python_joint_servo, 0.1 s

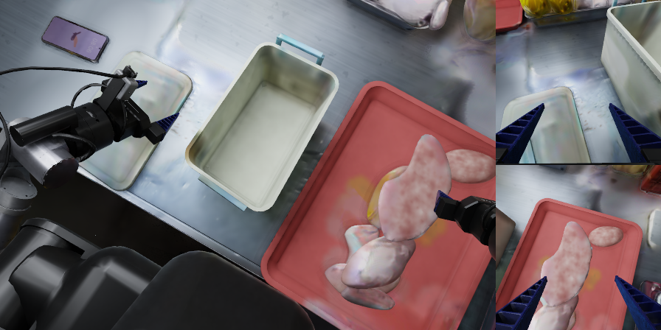R joints -37 -71 -3 -115 -76 95 -70, 432 -320 239, 50 15 -85, 28 -96 0, 103. L joints 24 36 27 -143 57 59 97, 347 313 138, 79 -23 -56, -28 -96 0, 103. Camera 176 -3 914, 17 10 -98, 49 -87 0
right.servo_j([-0.643, -1.246, -0.052, -2.001, -1.324, 1.650, -1.228])
right.gripper.move(0.103)
left.servo_j([0.416, 0.631, 0.471, -2.488, 0.989, 1.029, 1.685])
left.gripper.move(0.103)

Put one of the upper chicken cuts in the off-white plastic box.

right.servo_j([-0.625, -1.243, -0.069, -1.979, -1.341, 1.643, -1.239])
right.gripper.move(0.092)
left.servo_j([0.392, 0.647, 0.474, -2.510, 0.983, 1.070, 1.631])
